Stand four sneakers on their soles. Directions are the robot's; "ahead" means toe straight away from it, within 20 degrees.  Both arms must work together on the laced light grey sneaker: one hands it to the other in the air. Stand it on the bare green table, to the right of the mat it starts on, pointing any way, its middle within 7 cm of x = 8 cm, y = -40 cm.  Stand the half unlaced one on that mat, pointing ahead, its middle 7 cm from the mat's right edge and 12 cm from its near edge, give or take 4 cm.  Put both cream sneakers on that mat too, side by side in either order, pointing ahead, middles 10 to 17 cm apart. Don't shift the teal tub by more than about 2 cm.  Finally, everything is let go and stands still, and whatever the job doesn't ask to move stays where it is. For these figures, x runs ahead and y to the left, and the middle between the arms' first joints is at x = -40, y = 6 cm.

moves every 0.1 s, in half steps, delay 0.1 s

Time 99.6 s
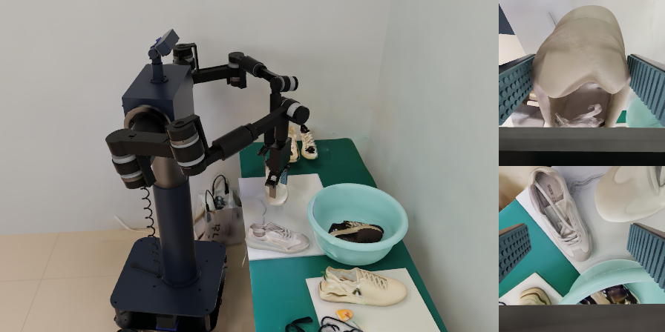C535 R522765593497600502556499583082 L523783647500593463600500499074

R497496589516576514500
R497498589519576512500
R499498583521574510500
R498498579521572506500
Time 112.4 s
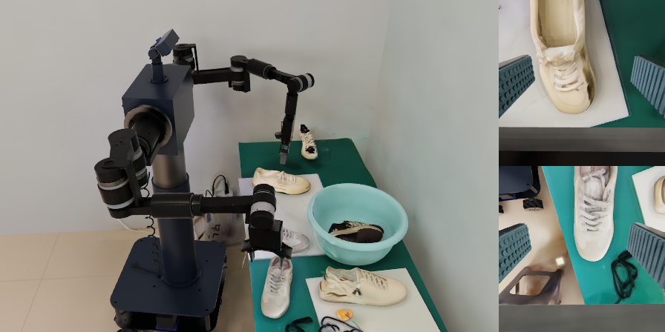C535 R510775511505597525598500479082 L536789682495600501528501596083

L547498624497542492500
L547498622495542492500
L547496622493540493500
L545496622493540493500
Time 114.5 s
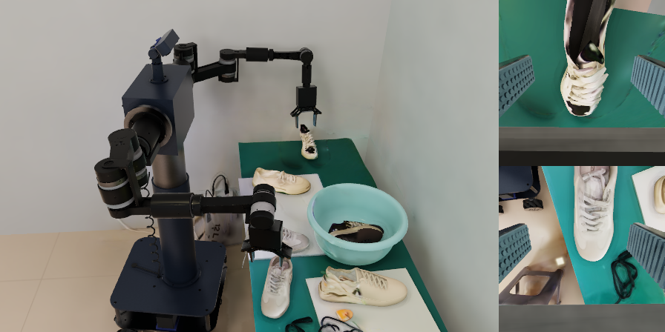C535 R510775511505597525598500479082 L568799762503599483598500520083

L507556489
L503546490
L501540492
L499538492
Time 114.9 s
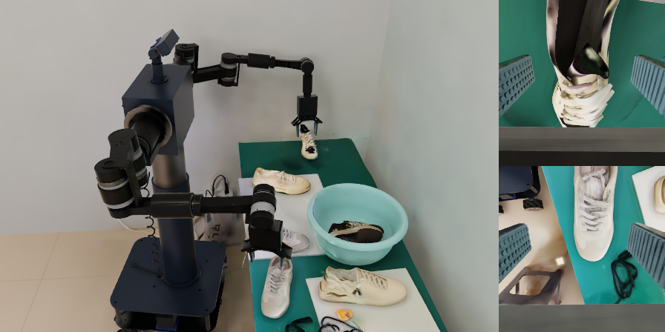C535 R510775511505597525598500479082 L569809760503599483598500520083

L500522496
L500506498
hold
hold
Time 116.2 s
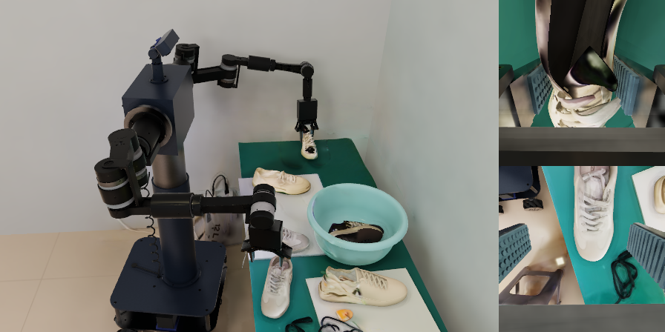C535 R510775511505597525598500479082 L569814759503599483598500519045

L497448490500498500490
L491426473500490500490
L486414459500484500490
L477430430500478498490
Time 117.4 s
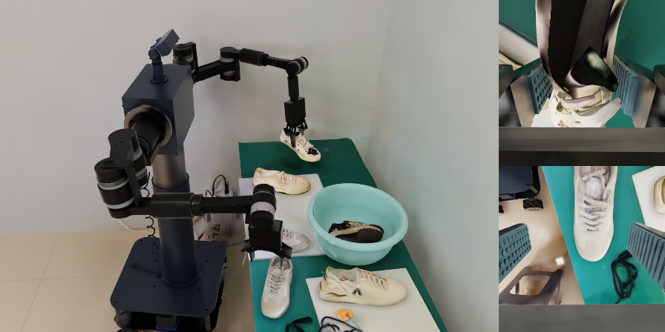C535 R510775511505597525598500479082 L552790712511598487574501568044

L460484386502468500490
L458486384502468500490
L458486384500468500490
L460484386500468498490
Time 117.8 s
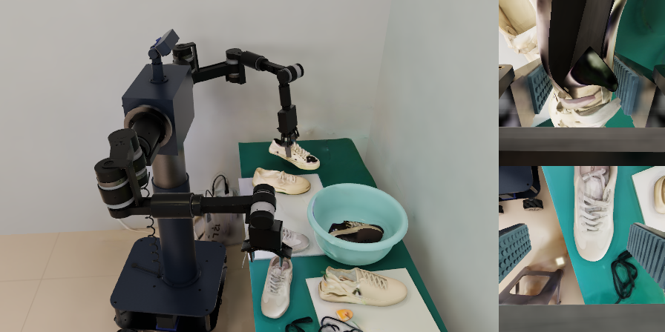C535 R510775511505597525598500479082 L542786684515599491549501587044

L458484384500466498490
L458484384500466500490
L458484384502468500490
L459504392502470500490
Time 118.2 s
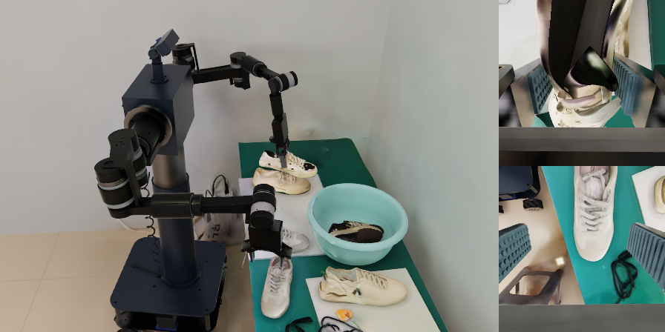C535 R510775511505597525598500479082 L534783659517598495523501597044

L462522401500472500490
L473548434500482500490
L484570463500492500490
L494574483500494500490
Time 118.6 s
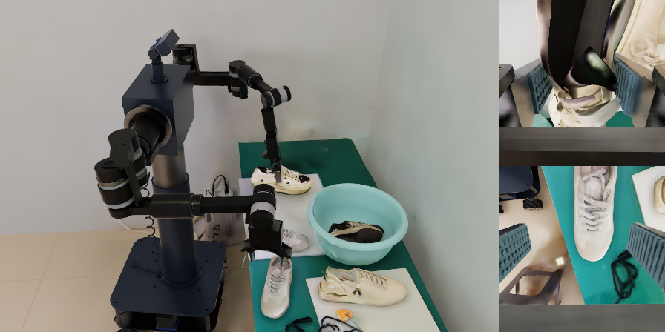C535 R510775511505597525598500479082 L527788642517598498507501600044

L497574490
L495564490500496500490
L497552492
L500526496
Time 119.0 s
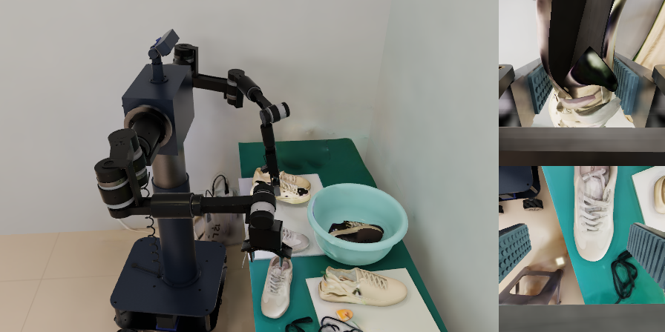C535 R510775511505597525598500479082 L526805640517598499503500600044

L500506500
hold
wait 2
L500510500
L502522498
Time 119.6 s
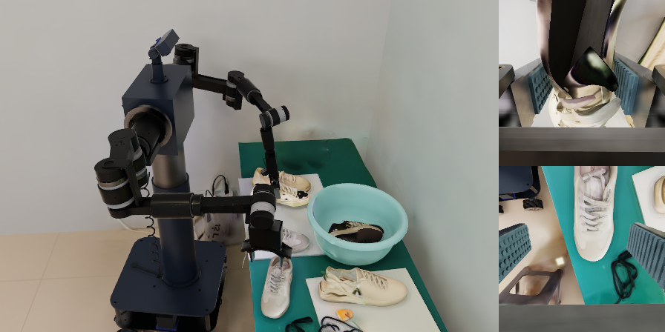C535 R510775511505597525598500479082 L526807640517598499503500600044

L502526498500498500490
L502524500
L500512500
hold
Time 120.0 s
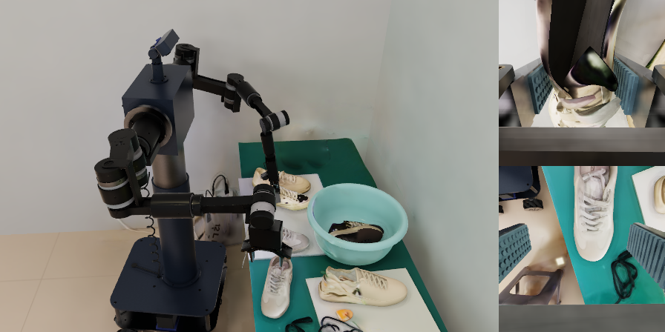C535 R510775511505597525598500479082 L527812639517598499502500600044

hold
hold
hold
L500500500502498502540
L500500500502498502540
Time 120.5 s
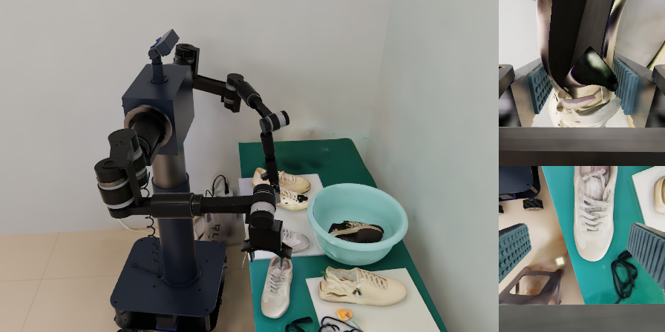C535 R510775511505597525598500479082 L527812639517598500501500600045

L500500500500500500537
L500500500500500500518
hold
hold
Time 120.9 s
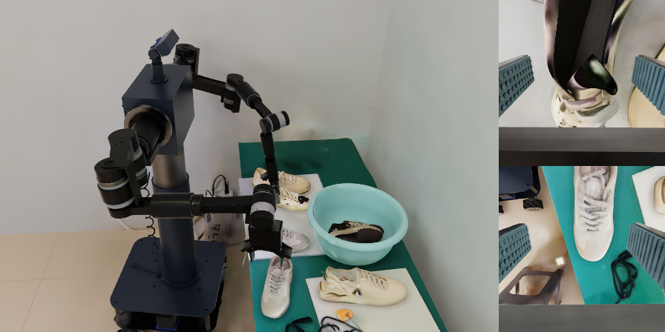C535 R510775511505597525598500479082 L527812639517599500501500600084

hold
hold
L496478500
L492456501
L488436499
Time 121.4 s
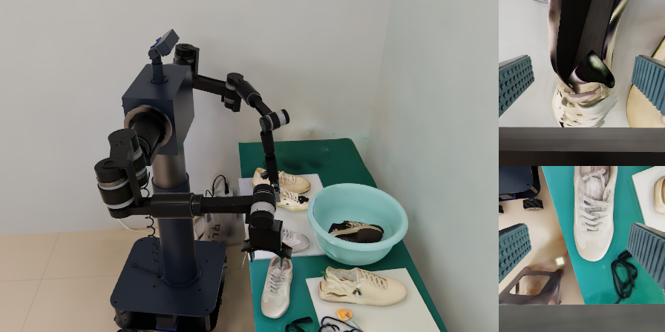C535 R510775511505597525598500479082 L526810639517598500501500600084

L488420505
L488416523
L488418541
L491428565
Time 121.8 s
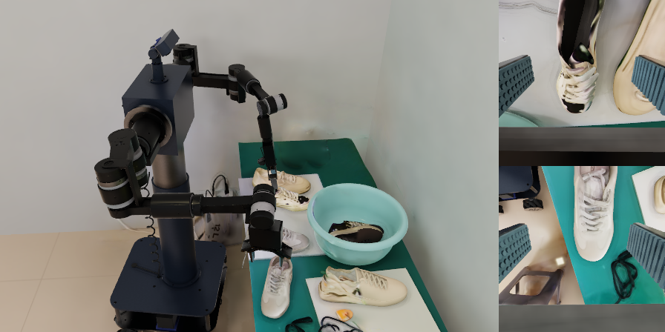C535 R510775511505597525598500479082 L523792642517599500501500600084

L495440583
L497446587
L497450583
L498464562
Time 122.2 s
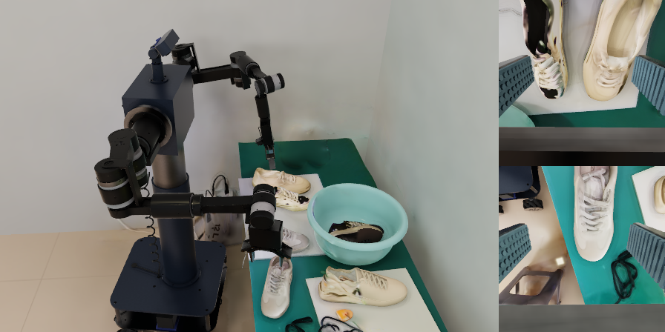C535 R510775511505597525598500479082 L521779659517599500502500600084

L501474544
L500486522
L501496506
hold
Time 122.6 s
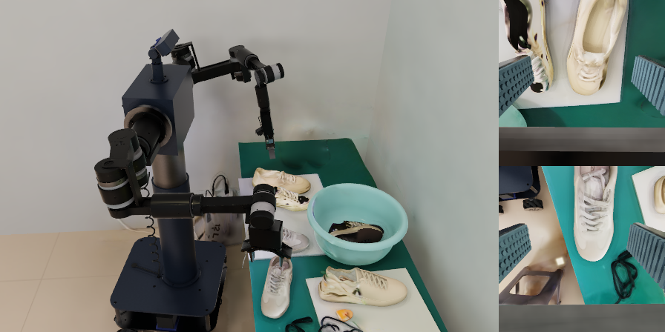C535 R510775511505597525598500479082 L521774667517598500501500600084

hold
hold
hold
hold
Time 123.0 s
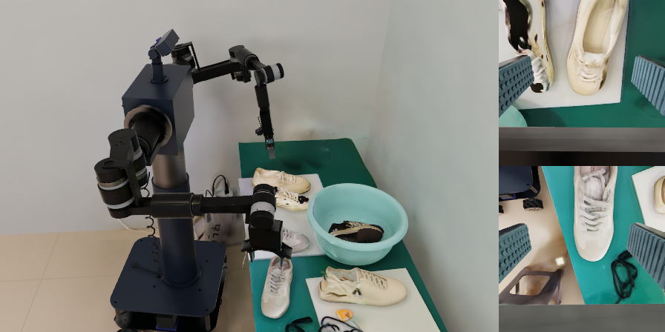C535 R510775511505597525598500479082 L521774667517598500501500600084

hold
hold
hold
hold
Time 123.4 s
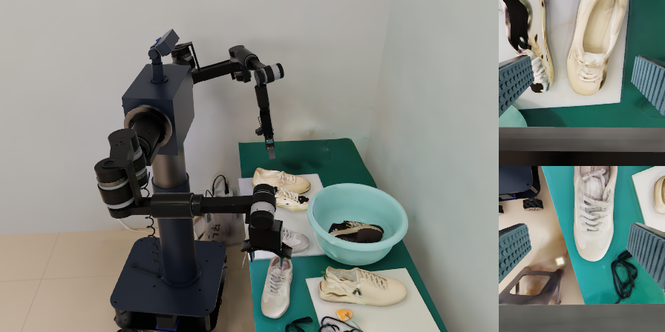C535 R510775511505597525598500479082 L521774667517598500501500600084

hold
hold
hold
hold
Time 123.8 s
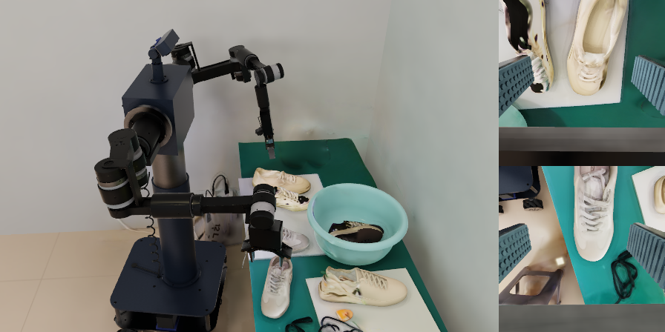C535 R510775511505597525598500479082 L521774667517598500501500600084

done
